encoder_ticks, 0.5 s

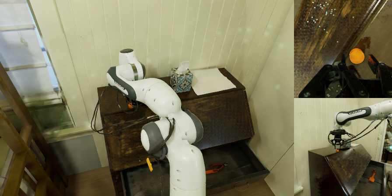R joints 5 28 16 -73 -8 101 68, 673 195 294, -2 -1 -100, 73 69 -2, 50. Camera -173 157 1074, 75 -5 -66, -7 -100 1
2106,2369,2225,1219,1952,3193,2820,50

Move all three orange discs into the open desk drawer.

2104,2369,2225,1187,1950,3234,2823,51
